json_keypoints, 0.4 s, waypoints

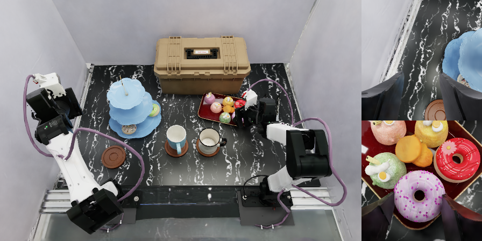R 366 -242 49, 72 41 -56, 50 -87 1, 61. L 277 443 286, 84 27 -48, 31 -95 1, 49. Camera -184 20 947, 51 2 -86, -1 -100 -3
{"right": {"points": [279.3, -291.5, 116.0, 345.7, -207.3, 48.7, 386.1, -277.3, 49.3]}, "left": {"points": [176.3, 411.2, 343.1, 287.4, 410.2, 286.0, 266.3, 476.0, 285.6]}}

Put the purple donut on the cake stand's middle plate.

{"right": {"points": [281.0, -291.8, 146.8, 350.9, -210.6, 81.5, 387.7, -274.2, 83.0]}, "left": {"points": [176.4, 411.1, 343.0, 287.6, 409.6, 286.1, 266.2, 476.4, 285.6]}}
